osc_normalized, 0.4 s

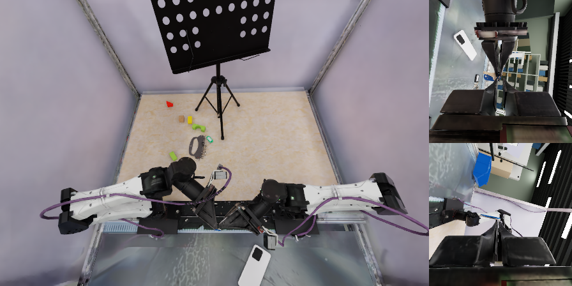R -74 11 259, -66 75 -9, -25 -10 96, 3. L -66 41 268, -58 -78 -25, -25 -12 96, 10. Camera -111 19 860, 48 3 -87, 0 -100 -4

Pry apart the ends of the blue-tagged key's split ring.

[0.001, -0.008, 0.011, 0.006, 0.001, -0.005, 1.00, 0.000, 0.001, 0.000, 0.008, 0.011, -0.005, 0.78]
